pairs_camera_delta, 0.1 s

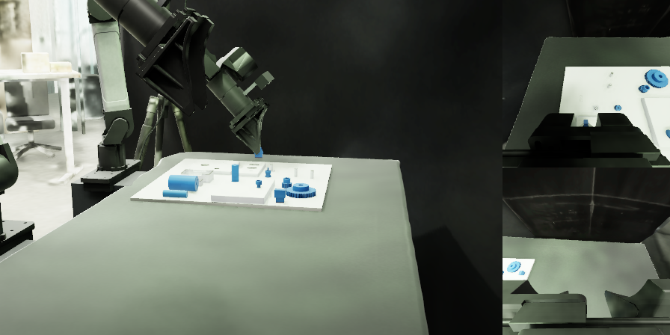R -80 -87 810, 74 67 3, -15 21 -97, 73. L 11 -45 1442, 67 74 7, -17 24 -95, 7. Camera 333, 0 -97 -22

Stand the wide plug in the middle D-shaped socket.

R: position x=+0 y=+0 z=+0 | L: position x=-8 y=+7 z=+2 rotation rx=-0.4 ry=+0.2 rz=+0.6 grip=-7
